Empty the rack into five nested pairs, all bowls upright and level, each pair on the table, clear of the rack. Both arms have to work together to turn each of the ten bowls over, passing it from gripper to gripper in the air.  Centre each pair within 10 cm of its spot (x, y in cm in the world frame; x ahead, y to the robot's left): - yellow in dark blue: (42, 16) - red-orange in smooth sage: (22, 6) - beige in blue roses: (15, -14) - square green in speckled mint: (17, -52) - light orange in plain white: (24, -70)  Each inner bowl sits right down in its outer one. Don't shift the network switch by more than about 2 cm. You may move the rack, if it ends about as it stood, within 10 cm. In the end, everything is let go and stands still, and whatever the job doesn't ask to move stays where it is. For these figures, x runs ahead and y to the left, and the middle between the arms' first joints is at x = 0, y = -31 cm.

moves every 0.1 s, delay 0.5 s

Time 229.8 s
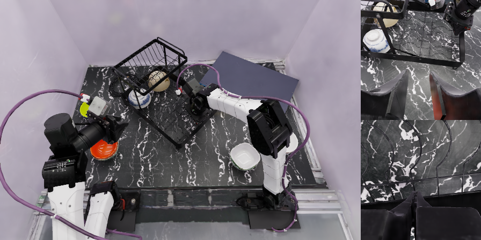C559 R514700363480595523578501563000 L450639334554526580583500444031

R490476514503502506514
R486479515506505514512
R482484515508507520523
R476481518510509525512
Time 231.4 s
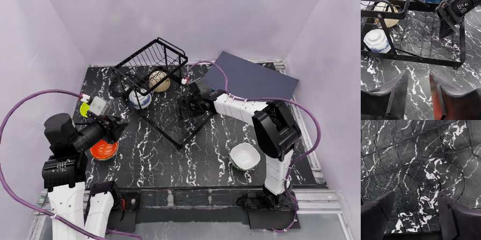C559 R500696371449577538583531547060 L450639334554526580583500444031

R473480517508504522500
R474481516508504522500
R478482513507503518500
R480482511507502516500
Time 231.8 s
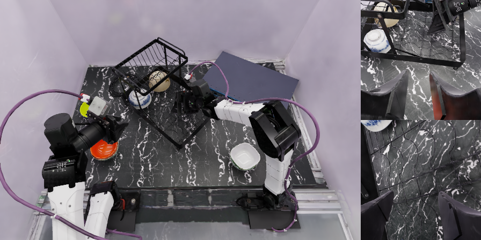C559 R491690379435556551576549542063 L450639334554526580583500444031

R482481509507502515500
R482482509507502514500
R483485508507502514500
R484487508506502514500
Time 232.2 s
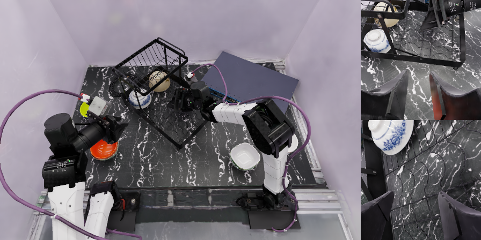C559 R486689383430543557570560540063 L450639334554526580583500444031

R486487508506502513500
R489486507506502510500
R492485505506502507500
R493486504505501506500
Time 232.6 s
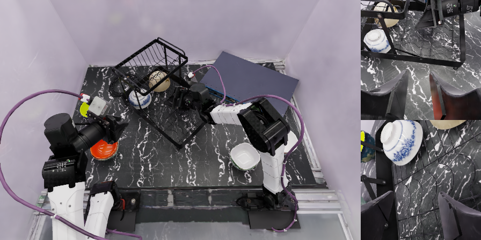C559 R482687386427534560564566540063 L450639334554526580583500444031

R493487503505501505500
R494489502504500504500
R494490502504500504500
R495492502504500503500
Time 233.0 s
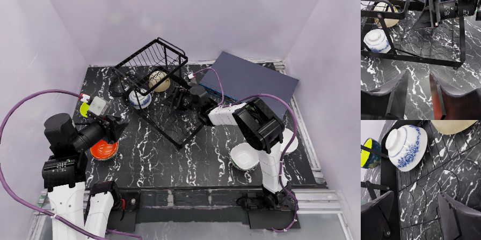C559 R480687387426528561559570540063 L450639334554526580583500444031

R496494502503500502500
R498496502
R499497501
R500498501
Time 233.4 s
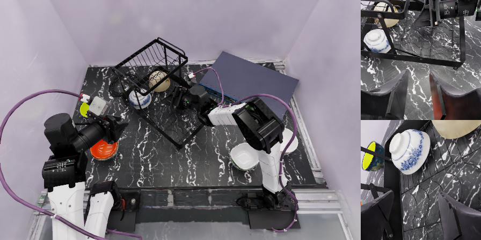C559 R479686387426526562558570540063 L450639334554526580583500444031

R500498501
hold
hold
hold
